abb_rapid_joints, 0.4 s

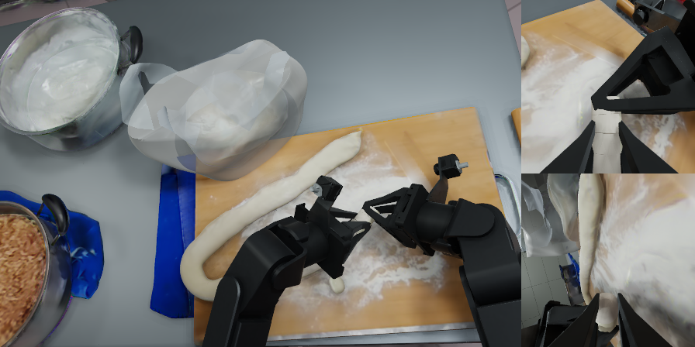R joints -41 -3 26 -54 -83 -21 58, 567 81 55, 20 87 -46, -15 -43 -89, 17. L joints 24 -7 -7 80 32 -22 -61, 543 97 56, 56 -57 -61, -53 -81 26, 19. Camera 358 17 747, 31 33 -89, 23 -94 -27
T_ROB_R: MoveAbsJ [-41.4,-3.4,25.6,-53.8,-82.8,-20.6,58.5], vmax, fine, tool0;
T_ROB_R: g_MoveTo 17.2;
T_ROB_L: MoveAbsJ [24.4,-6.9,-6.6,79.9,32.1,-22.2,-60.6], vmax, fine, tool0;
T_ROB_L: g_MoveTo 19.3;

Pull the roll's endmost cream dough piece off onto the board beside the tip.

T_ROB_R: MoveAbsJ [-41.6,-3.4,25.9,-54.4,-82.4,-21.4,58.4], vmax, fine, tool0;
T_ROB_R: g_MoveTo 10.4;
T_ROB_L: MoveAbsJ [24.5,-6.9,-6.6,79.9,32.1,-22.3,-60.6], vmax, fine, tool0;
T_ROB_L: g_MoveTo 17.5;
